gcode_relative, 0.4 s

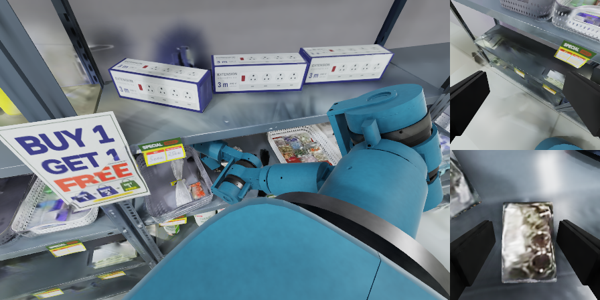R 467 -515 19, -34 -36 -87, -73 69 0, 60. L 487 300 117, 78 0 -62, 0 -100 0, 72. Base. Head -49 46. Camera 40 -44 772, 46 -52 -72, -75 -66 0

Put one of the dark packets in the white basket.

T1 G91 G1 X-0.3 Y-0.3 Z-2.9 A-0.2 B0.1 C0.1 S60.2
